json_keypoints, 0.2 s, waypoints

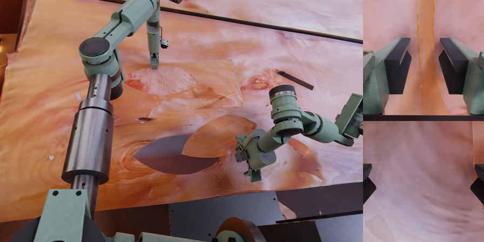R 236 9 -12, 7 -2 -100, 99 13 7, 75. L 671 288 14, -1 2 -100, -100 1 1, 26. Camera 38 296 755, 43 -11 -89, -11 -99 6
{"right": {"points": [228.2, 11.2, 107.7, 189.3, 3.0, -15.1, 283.7, 15.3, -8.8]}, "left": {"points": [672.0, 285.5, 134.4, 647.7, 287.8, 14.6, 693.9, 287.3, 14.2]}}

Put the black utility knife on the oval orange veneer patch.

{"right": {"points": [228.0, 10.5, 114.7, 189.3, 3.1, -8.3, 283.7, 15.3, -1.7]}, "left": {"points": [672.1, 285.5, 136.4, 643.7, 288.2, 16.7, 698.1, 287.4, 16.1]}}
